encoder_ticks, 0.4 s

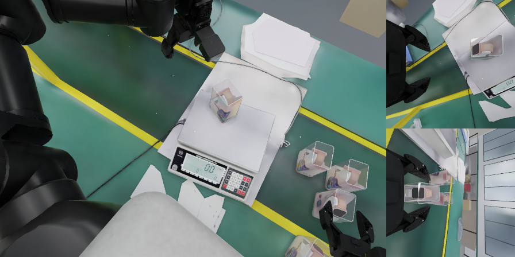R joints -46 -62 85 -92 -65 -13 -3, 550 -216 110, 77 48 -42, 53 -85 0, 83. L joints -111 77 -113 -112 -10 31 -89, 430 447 273, 1 21 -98, -99 11 1, 84. Camera 154 34 884, 22 29 -93, 80 -61 0
1526,1342,3009,1004,1305,1905,2012,83,783,2924,761,773,1935,2396,1038,84

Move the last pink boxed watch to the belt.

1505,1281,3002,920,1291,1939,1997,83,783,2924,761,773,1935,2396,1038,83
